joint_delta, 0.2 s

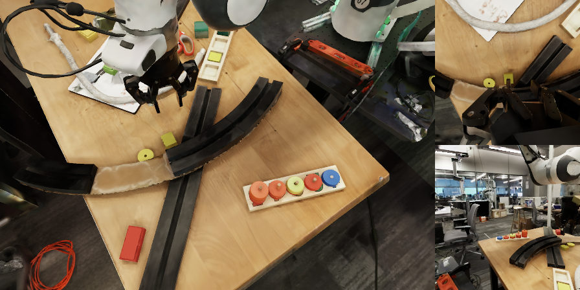R joints -8 23 -2 -114 5 139 -79, 610 -108 107, 3 1 -100, -91 41 -2, 41. Camera 781 219 606, -31 -33 -89, -71 70 -1

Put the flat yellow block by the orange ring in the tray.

R506563503572482474479499
